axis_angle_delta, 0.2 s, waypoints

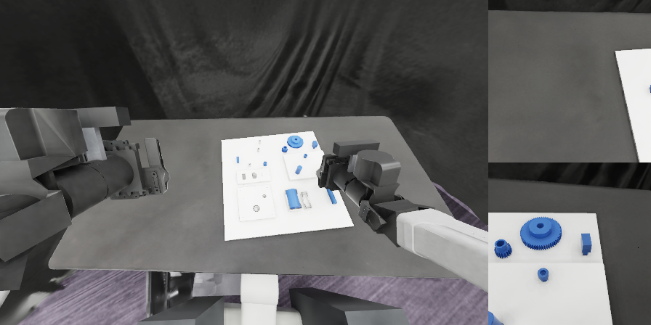R 414 -214 59, 85 4 -52, 4 -100 -1, 42. L 340 247 221, 73 0 -68, 0 -100 0, 73. Camera 157 37 547, 54 1 -84, -4 -100 -4

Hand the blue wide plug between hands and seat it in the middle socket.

right position: 2.2 -1.1 1.5; rotation: 0.00 -0.98 0.19 12.8; gripper: 4.3
left position: 0.0 0.0 0.0; rotation: -0.17 0.96 -0.21 0.1
